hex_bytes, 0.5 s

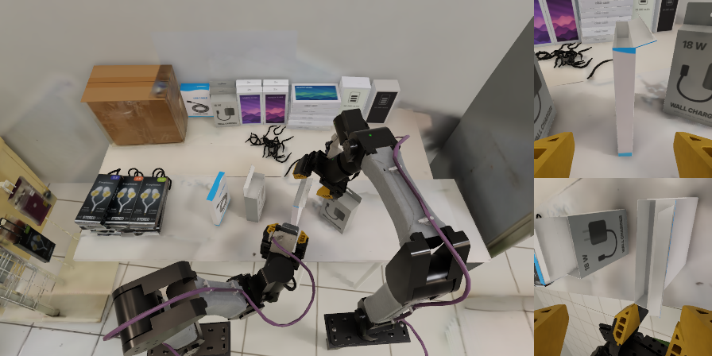R 104 676 417, -53 84 13, 78 54 -31, 69. L 52 770 324, 32 21 92, 94 -1 -33, 60. Camera 895, -1 84 54, 100 1 0

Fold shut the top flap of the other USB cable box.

8027F98008008008003F58008007FD80C7ED8075BF
